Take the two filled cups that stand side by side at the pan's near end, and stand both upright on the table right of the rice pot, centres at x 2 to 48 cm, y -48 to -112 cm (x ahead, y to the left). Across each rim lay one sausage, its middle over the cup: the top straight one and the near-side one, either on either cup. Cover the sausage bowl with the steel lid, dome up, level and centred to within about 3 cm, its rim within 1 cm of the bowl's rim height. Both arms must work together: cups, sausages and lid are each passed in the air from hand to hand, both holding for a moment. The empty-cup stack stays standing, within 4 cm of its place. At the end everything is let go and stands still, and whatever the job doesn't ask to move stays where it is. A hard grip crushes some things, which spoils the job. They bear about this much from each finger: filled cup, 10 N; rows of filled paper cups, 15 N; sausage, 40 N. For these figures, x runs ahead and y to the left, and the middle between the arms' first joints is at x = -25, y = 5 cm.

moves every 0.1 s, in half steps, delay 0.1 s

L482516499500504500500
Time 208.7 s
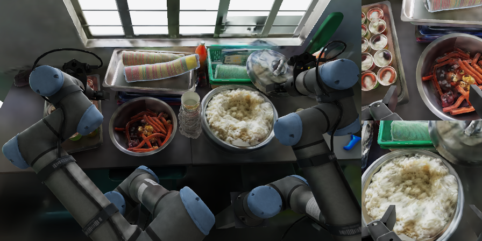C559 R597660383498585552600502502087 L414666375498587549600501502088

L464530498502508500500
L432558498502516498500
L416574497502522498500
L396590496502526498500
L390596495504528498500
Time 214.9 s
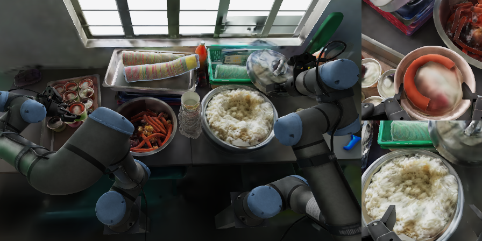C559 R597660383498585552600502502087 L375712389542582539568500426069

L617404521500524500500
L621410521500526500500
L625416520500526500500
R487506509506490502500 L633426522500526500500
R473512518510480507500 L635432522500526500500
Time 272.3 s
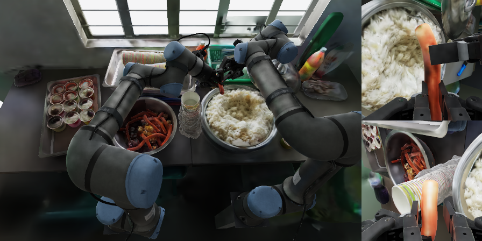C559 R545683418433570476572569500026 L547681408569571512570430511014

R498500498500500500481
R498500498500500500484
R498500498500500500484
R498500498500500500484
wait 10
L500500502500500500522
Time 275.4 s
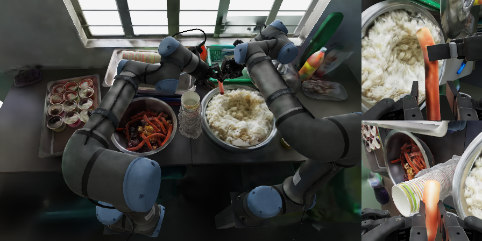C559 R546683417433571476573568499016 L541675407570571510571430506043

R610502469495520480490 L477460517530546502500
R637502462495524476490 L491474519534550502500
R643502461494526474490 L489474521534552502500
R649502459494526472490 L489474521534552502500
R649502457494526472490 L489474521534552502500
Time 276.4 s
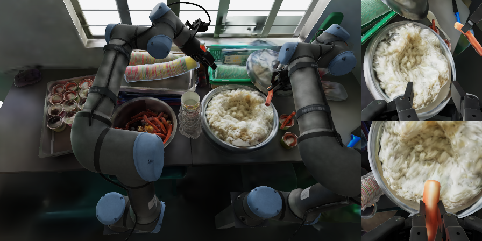C559 R606684400459591490586535464016 L533660416568573492544450425050

R645532459496526472490 L489476521534550502500
R635560460495524476490 L489476521534550502500
R626576464495522478490 L489476521532552502500
R612600469495520480490 L489476521532552502500
R600612472495518482490 L489476521534552502500
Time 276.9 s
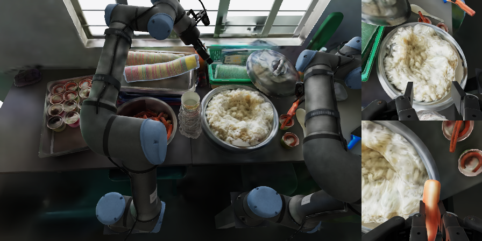C559 R637695391476597492583516447016 L531655421563577486510474404050

R588624475495516484490 L489476521534550502500
R584628475497514486490 L491478521532548502500
R575620479497514486490 L493482516524538501500
R569612480497512488490 L495488512520530501500
R553582485497510490490 L498494504510516501500
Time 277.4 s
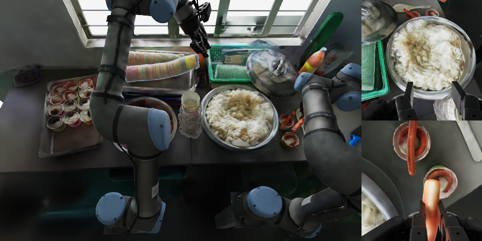C559 R656722386487599492577505437016 L528649425556581483475497403050

R539562488498506494490 L500498502504508500500
R520528495
R510514497
hold
hold
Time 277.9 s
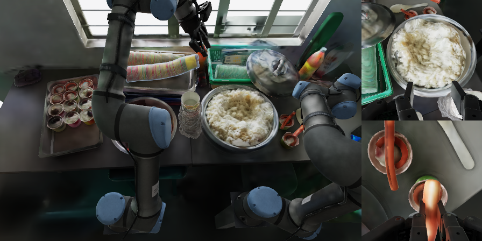C559 R662732384490599491575501434016 L528649426555582483470500405050

hold
R500520498
R498538498
R496568494
R494582494
R494580494
R494566496
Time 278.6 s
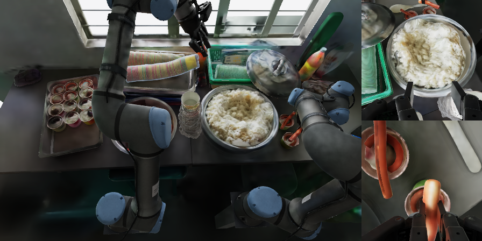C559 R661744383491599491575501434016 L528649426555582483470500405050

R496546498
R496536498
R496528498
R496528498
R498518500500500500520
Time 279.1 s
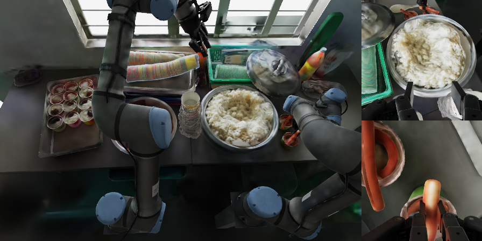C559 R661753382491599491575501434016 L528649426555582483470500405050

R498508500500500500520
R498500500500500500520
R498500500500500500511
hold
hold
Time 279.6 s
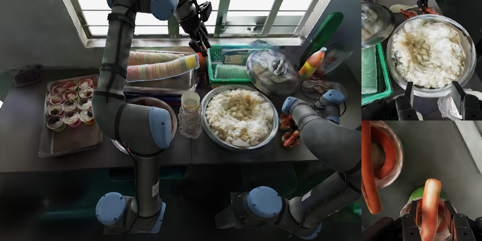C559 R660755382491599491575501434036 L528649426555582483470500405050

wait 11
R504476502
R506452504
R506412506
R504392506
R502362506
R500350506
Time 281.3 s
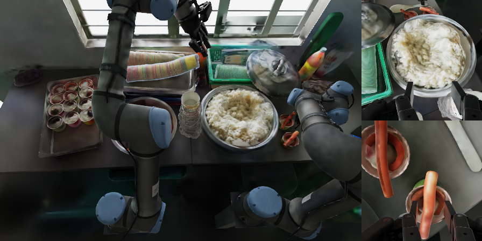C559 R661739383491599491575501434036 L528649426555582483470500405050

R493344522504500498500
R488348537510498497500
R475372577523494491514
R470392602531492488514
R460428634541490486513
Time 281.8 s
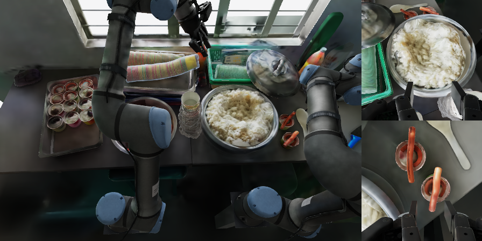C559 R658706392494600500576504436043 L528649426555582483470500405050

R459448644545490485500
R455468654549488485500
R455472654549490483500
R455478654547490483500
R455480654547490483500
